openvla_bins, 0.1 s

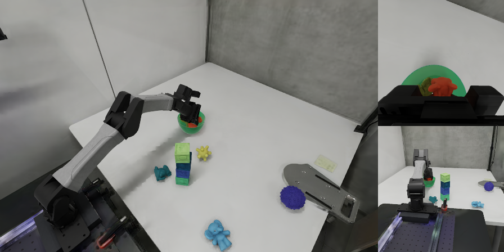R 25 -16 991, 51 21 83, 80 25 -55, 36. Camera 731, 0 -73 -69

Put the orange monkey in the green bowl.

128 128 128 128 128 128 0
